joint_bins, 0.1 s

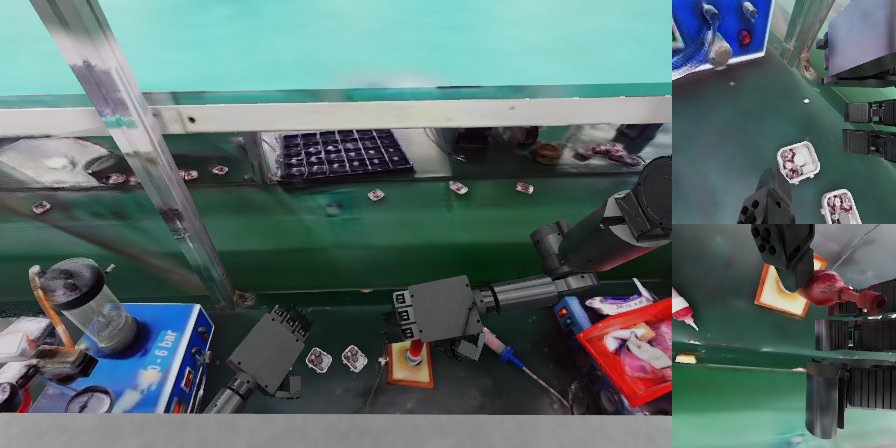R joints -8 90 79 64 -94 -87 -6, 323 -157 127, 16 -4 -99, -38 -92 -2, 17, tips -59 -74 130, -64 -106 129, -33 -101 107, -6 -90 64. L joints -54 -93 -57 111 137 -2 92, 307 128 65, 8 22 -97, 99 -9 6, 72, tips -58 71 137, -71 150 129, -49 176 130, -11 105 32. Torso joints 88. Base. Camera 59 2 755, 66 1 -75, 0 -100 0

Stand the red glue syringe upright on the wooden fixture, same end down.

127 128 128 128 128 128 128 31 128 128 128 128 128 128 128 128 128 128 128 128 128 128 128 128 128 128 128 146 128 128 128 128 128 128 128 128 128 128 128 128 128 128 128 128
